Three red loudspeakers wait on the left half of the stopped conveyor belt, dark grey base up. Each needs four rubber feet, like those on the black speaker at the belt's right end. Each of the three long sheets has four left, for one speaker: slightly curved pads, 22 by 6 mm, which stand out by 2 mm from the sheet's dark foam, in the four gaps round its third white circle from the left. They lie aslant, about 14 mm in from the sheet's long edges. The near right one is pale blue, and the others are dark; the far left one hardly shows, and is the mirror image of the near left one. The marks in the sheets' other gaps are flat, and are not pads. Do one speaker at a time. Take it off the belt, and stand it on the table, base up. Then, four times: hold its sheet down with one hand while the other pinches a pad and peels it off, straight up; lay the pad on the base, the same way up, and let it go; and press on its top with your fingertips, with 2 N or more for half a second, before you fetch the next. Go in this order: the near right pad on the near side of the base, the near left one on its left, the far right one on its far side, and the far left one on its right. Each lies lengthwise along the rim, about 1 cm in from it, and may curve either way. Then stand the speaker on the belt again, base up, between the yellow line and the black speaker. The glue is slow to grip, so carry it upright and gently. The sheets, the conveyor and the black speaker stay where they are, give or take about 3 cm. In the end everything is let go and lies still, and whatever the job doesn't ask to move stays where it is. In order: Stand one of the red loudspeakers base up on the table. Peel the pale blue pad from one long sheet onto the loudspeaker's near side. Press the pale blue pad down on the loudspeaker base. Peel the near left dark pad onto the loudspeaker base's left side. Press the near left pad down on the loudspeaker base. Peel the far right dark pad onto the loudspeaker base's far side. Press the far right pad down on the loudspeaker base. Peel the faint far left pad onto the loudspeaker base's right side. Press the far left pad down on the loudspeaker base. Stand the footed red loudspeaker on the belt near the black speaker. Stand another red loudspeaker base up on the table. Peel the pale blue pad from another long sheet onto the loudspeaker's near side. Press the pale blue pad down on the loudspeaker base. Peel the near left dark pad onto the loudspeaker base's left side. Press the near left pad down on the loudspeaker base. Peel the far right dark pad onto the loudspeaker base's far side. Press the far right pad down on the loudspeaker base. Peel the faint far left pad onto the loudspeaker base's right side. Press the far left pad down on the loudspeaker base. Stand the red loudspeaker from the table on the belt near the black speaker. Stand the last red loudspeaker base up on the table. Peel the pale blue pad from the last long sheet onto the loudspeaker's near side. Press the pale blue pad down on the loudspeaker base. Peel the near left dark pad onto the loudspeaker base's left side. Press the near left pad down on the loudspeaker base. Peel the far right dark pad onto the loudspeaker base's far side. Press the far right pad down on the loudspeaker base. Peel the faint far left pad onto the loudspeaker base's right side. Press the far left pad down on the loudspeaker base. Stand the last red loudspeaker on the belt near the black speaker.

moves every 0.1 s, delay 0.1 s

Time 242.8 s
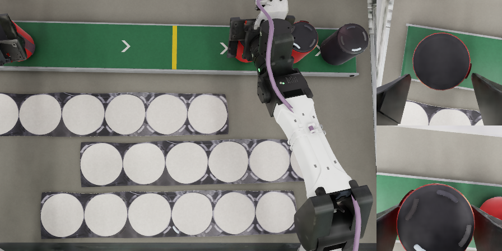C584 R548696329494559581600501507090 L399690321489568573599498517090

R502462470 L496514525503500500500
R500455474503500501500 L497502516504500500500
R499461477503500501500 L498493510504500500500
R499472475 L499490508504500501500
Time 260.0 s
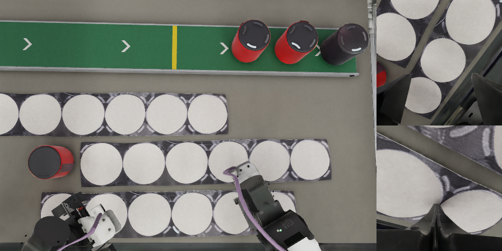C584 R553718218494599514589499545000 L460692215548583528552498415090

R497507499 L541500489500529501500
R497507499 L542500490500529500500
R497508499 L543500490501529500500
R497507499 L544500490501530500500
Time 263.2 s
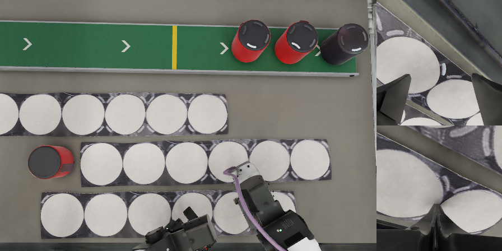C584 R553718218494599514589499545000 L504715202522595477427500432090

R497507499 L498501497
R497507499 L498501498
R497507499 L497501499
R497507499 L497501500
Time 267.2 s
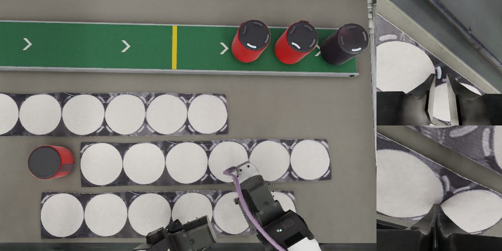C584 R553718218494599514589499545000 L503716200520595475426498433018

R497507499
R497507499
R497507499
R497508499 L501504502
R497507499 L502506503
R497507499 L502506502
R497507499 L502509502
R497508499 L501511501
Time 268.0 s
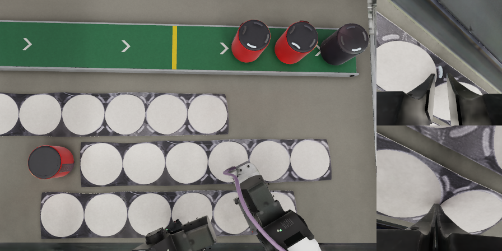C584 R553718218494599514589499545000 L504715201521594475426499433018

R497507499 L500513501
R497507499 L498515500
R497507499 L496516500
R497507499 L495516499499500503500
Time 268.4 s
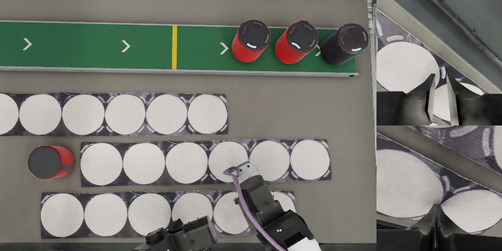C584 R553718218494599514589499545000 L505715201523594476426501433018

R497507499 L494515498499500504500
R497507499 L494515498499499504500
R497507499 L494515498499499504500
R497507499 L494515499499499504500
R497508499 L494513499499499504500
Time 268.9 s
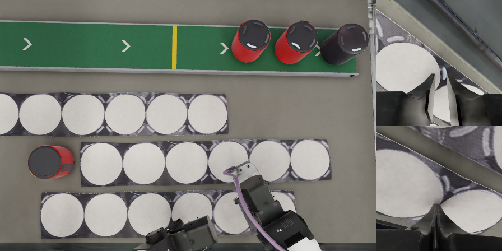C584 R553718218494599514589499545000 L505716201523594475426500433018

R497507499 L494509499
R497507499 L497504500
R497507499 L498502500
R497507499 L498502500
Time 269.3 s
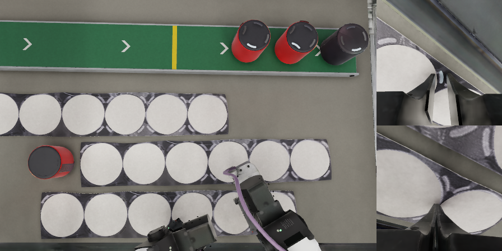C584 R553718218494599514589499545000 L504719201520595475426498433018

R497508499 L498502500500500500482
R497508499 L498502500500500501482
R497507499 L499502501501500500489
R497507499 L498500501
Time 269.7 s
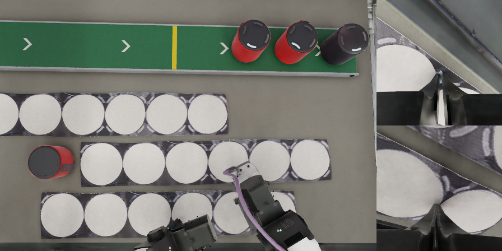C584 R553718218494599514589499545000 L504719201521594474426498433005

R497507499
R497507499
R497507499
R497507499
R497507499 L501491502501500498496
R497507499 L504482503503500495496
R497507499 L506473505504500492496
R497507499 L508464506505500489496
R497507499 L505457507505498490496
R497507499 L501455508504496493496
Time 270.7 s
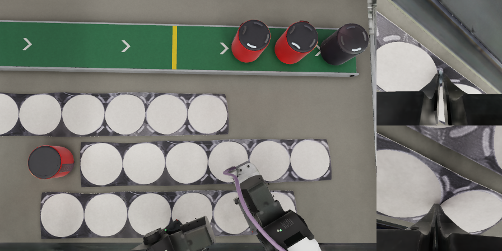C584 R553718218494599514589499545000 L504715201525594476426502433005

R497507499 L483455513502491497496
R497507499 L468454519501487500496
R497507499 L459455524500485500496
R497508499 L457459522500485500496
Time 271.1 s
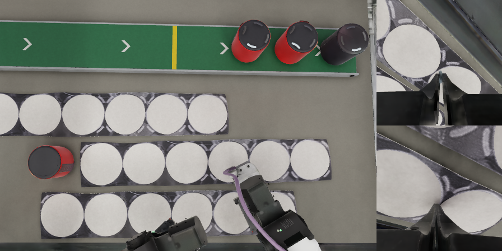C584 R553718218494599514589499545000 L501705205530593480431507428005

R497507499 L456467518499487502496
R497507499 L467478509499491502496
R497507499 L465482508498491503496
R497508499 L462482509498491502496
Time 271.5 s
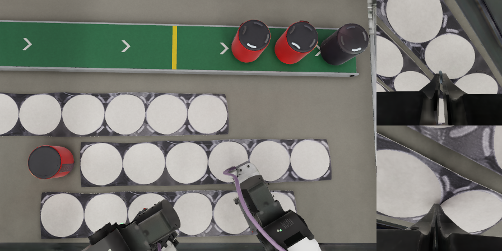C584 R553718218494599514589499545000 L490696212533593485442508419005

R497507499 L455480513498490502496
R497507499 L465482509499493501496
R497507499 L466482507499494501496
R497507499 L465484506498494501496
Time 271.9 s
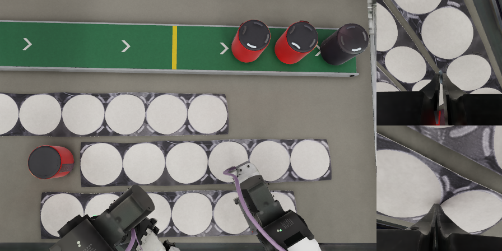C584 R553718218494599514589499545000 L480693217533594488452506412005

R497507499 L457482511498492501496
R497507499 L467483508499494500496
R497507499 L468483505498496500496
R497507499 L468482506498496499496
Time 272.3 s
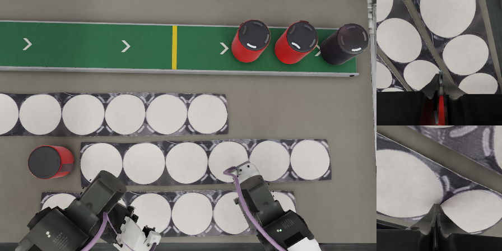C584 R553718218494599514589499545000 L468690222532594491462504408005

R497507499 L462480511498493499496
R497507499 L472479509500495498496
R497507499 L474478508501496497496
R497507499 L472479509500496497496
